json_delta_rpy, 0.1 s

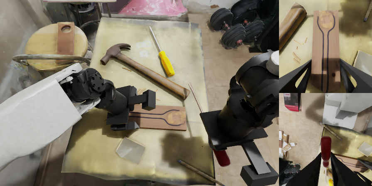R 322 -156 109, -18 -4 -98, -14 99 -1, 25. L 421 30 16, -2 -50 -86, -100 7 -1, 73. Camera 251 24 513, 44 -1 -90, -2 -100 0

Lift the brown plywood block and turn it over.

{"right": {"position": {"x": 13.7, "y": -0.4, "z": -2.4}, "rotation": {"roll": 0.1, "pitch": -0.7, "yaw": -0.5}, "grip": 0.00}, "left": {"grip": 0.36}}
